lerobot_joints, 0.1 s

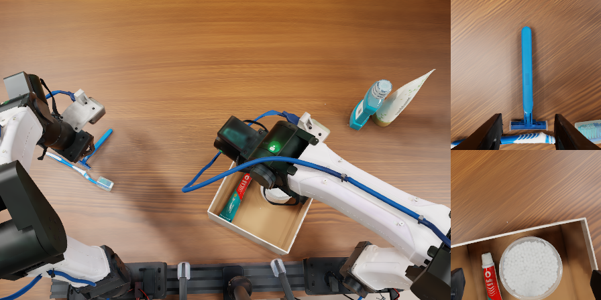R joints 51 86 68 -75 25 91, 208 -106 165, 30 -30 -91, -66 -75 3, 92. L joints 21 97 59 -46 10 57, 295 338 71, 17 -12 -98, -56 -83 1, 41. Camera 3 22 890, 31 -1 -95, -3 -100 0
{"right_j1.pos": 51.5, "right_j2.pos": 85.7, "right_j3.pos": 68.4, "right_j4.pos": -74.8, "right_j5.pos": 25.0, "right_j6.pos": 91.2, "right_grip.pos": 90, "left_j1.pos": 20.5, "left_j2.pos": 96.5, "left_j3.pos": 59.1, "left_j4.pos": -46.3, "left_j5.pos": 9.7, "left_j6.pos": 57.2, "left_grip.pos": 40}

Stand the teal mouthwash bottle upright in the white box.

{"right_j1.pos": 39.6, "right_j2.pos": 90.0, "right_j3.pos": 81.4, "right_j4.pos": -84.2, "right_j5.pos": 27.2, "right_j6.pos": 96.9, "right_grip.pos": 91, "left_j1.pos": 20.5, "left_j2.pos": 96.5, "left_j3.pos": 59.1, "left_j4.pos": -46.3, "left_j5.pos": 9.7, "left_j6.pos": 57.2, "left_grip.pos": 40}
